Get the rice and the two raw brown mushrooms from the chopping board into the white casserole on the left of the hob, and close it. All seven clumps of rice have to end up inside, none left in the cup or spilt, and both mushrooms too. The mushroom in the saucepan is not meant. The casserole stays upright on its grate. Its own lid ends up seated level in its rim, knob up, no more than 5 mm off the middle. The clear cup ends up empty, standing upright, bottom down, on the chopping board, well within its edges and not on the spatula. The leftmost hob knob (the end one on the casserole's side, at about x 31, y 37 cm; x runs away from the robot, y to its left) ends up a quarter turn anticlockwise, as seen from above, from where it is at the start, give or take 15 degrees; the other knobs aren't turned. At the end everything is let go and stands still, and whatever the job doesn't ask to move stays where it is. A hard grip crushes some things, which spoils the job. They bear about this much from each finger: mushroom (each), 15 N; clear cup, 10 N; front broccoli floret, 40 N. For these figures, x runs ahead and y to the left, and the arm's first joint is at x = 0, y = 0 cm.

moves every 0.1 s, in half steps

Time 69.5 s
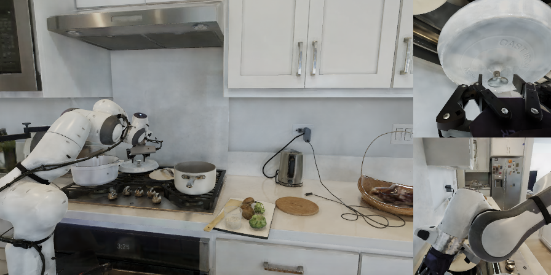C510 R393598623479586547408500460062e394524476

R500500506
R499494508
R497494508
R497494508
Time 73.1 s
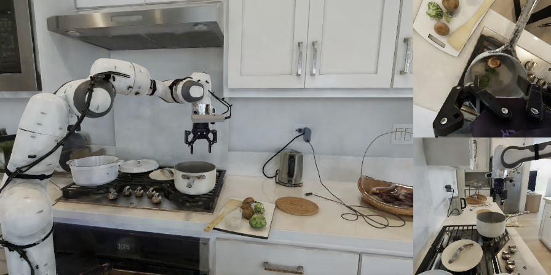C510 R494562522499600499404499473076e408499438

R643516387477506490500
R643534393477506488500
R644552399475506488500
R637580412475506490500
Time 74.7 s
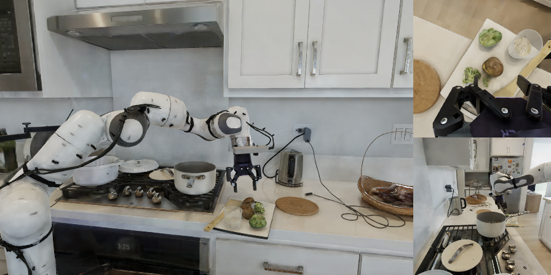C510 R537594491508595470402501480076e431521447

R508502499
R504502500
hold
hold
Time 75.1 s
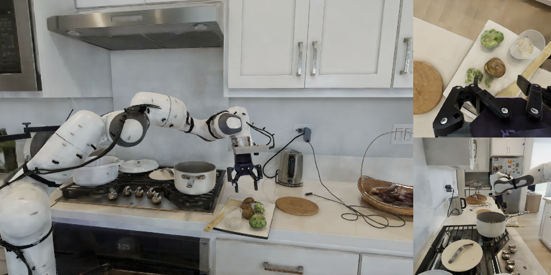C510 R539594491509595470402503480076e431521447

hold
hold
hold
hold
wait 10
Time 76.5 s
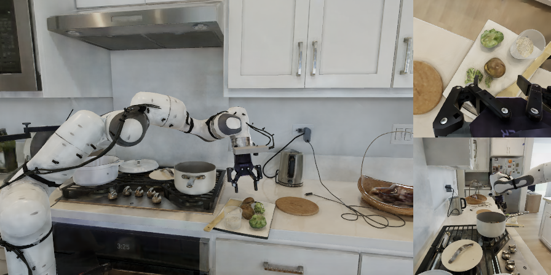C510 R538595491509595470402503480076e431521447

hold
hold
hold
hold
R502530494
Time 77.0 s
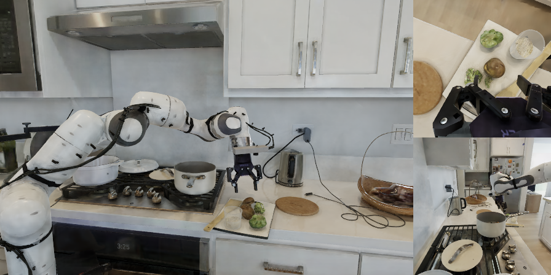C510 R538595491509595470402503480076e431521447

R503556488
R504576480
R504584474500502502500
R506570474
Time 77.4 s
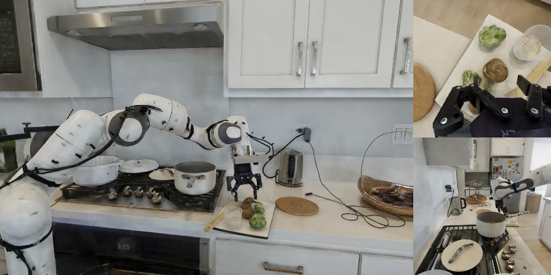C510 R538605489509595470402503480076e431521446

R508554481
R509542487
R511536489
R511536491
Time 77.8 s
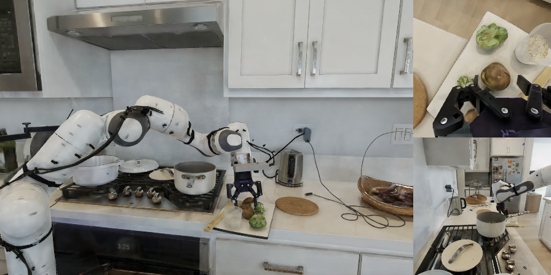C510 R538611487508595470402502480076e432521446

R513538491
R513530493
R512520495
R514512499
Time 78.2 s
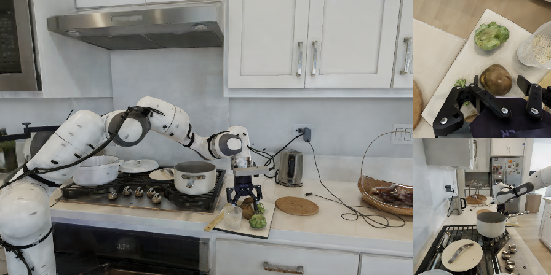C510 R538614486508595470402502480076e432521445

R514508499
R514508501
R514508501
R512508501
R512506501
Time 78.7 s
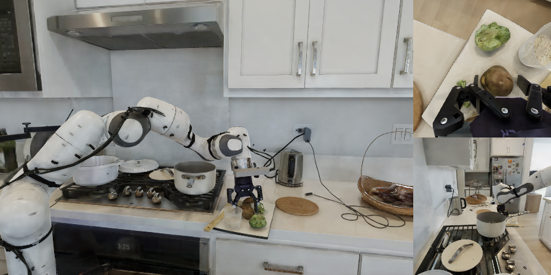C510 R538615485508595470402502481076e432521445

R510502503
R508500505
R504498504
hold
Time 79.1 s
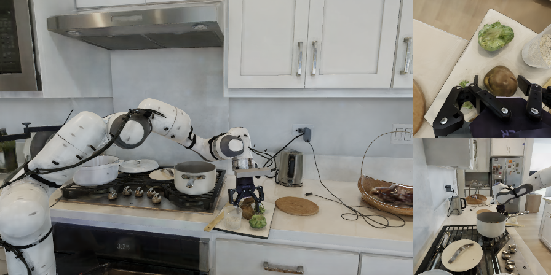C510 R540615485509595470402503481076e433523446

hold
R496498500
R494500500
R494500500
R494500500
R494500500
R494500498
R496500498
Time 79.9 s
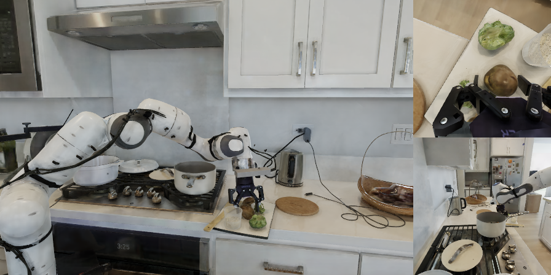C510 R540615486509595470402503481076e433523446

R496498498
hold
hold
hold
R500498498500500500487
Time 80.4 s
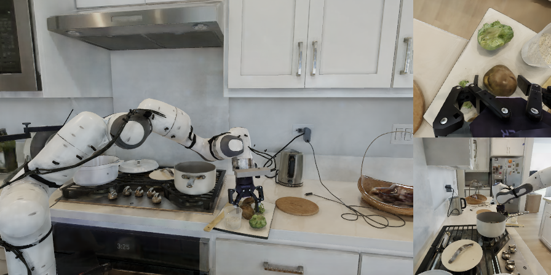C510 R539615486508595470402503481075e433523446

R500498498500500500487
R500498500500500500490
hold
hold
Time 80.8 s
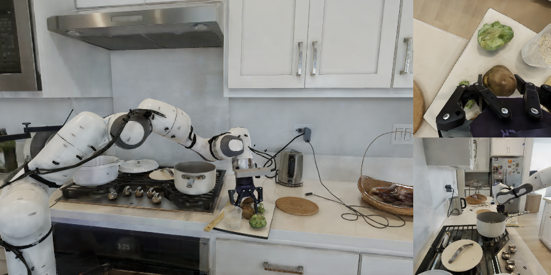C510 R539615486508595470402503481063e433523446

hold
R500498500500500500495
R500498500500500500495
hold
hold
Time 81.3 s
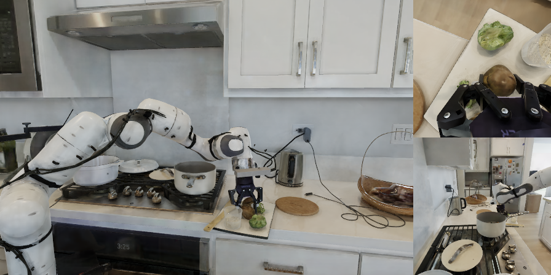C510 R539615486508595470402503481059e433523446

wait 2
R498480506
R495462512
R492432521
R490410527
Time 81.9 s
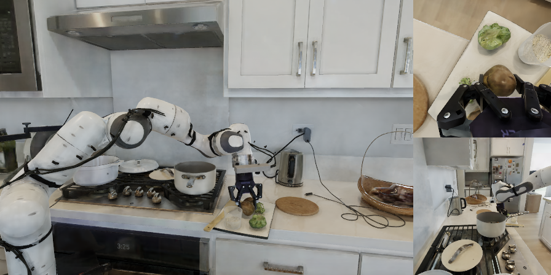C510 R539610487508595470402502481059e433522446

R490410527
R492422525
R495454518
R497482512
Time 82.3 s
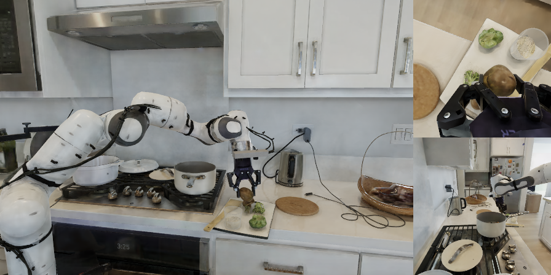C510 R538598490509595470402503482059e431520446

R500502506
R500508504
R500508504
R500506504
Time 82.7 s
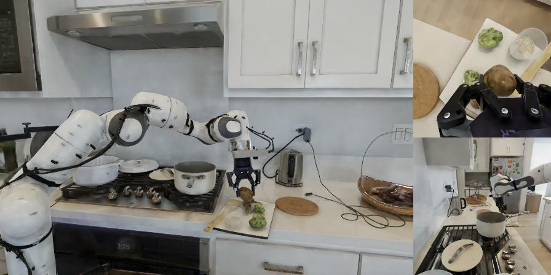C510 R538598490508595470402503481059e431521446

R502504504
hold
hold
R504498500
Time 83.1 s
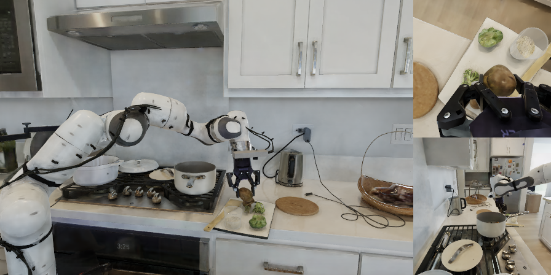C510 R537599490508595469402502481059e431521447

hold
hold
hold
hold
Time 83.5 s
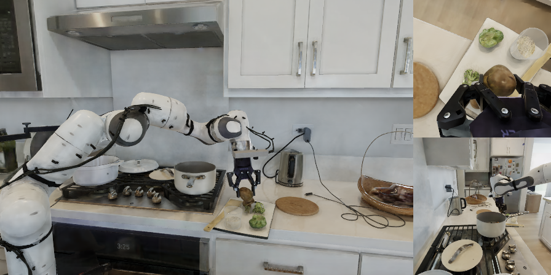C510 R538598491508595470402502481059e431521446

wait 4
R488472495502502500500
R475442488504502502500
R454394478508502505500
R430352467510502507500
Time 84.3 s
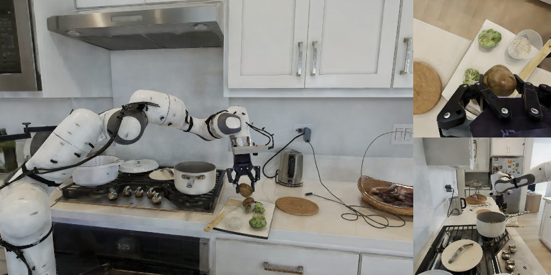C510 R537591491508596472402503481059e429518445

R400332468511502511500
R376332474513502513500
R347368502513502513500
R327404531511500513500
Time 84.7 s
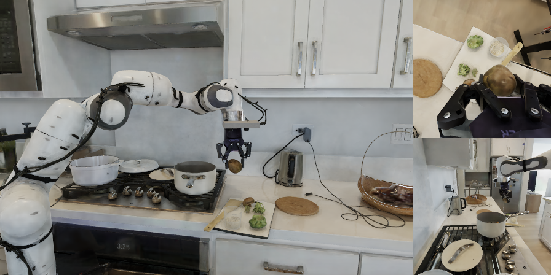C510 R523566490503598480402500482059e420506439

R315450560509500513500
R310480576507502511500
R309496580507504511500
R314500576507506509500
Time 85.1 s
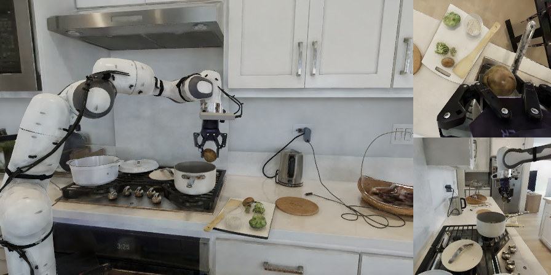C510 R498561505497599485402494481059e409498437

R318500572507506509500
R322498571510508507500
R324498569510508505500
R324500569510508505500
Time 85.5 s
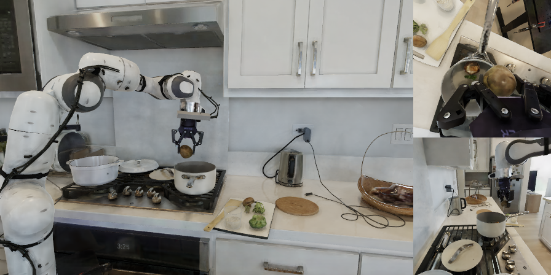C510 R472560519491599490402489481059e400494435

R326504569510506503500
R326506567512506503500
R327510565512506503500
R327510563512508503500
